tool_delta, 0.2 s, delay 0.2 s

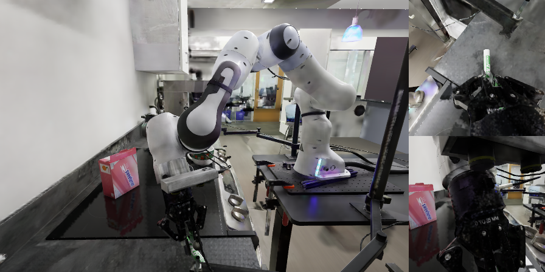R -33 395 394, 28 86 -43, -84 0 -54, 18. Camera 433, 0 27 96, 100 0 0

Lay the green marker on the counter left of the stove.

R488511523499500503482
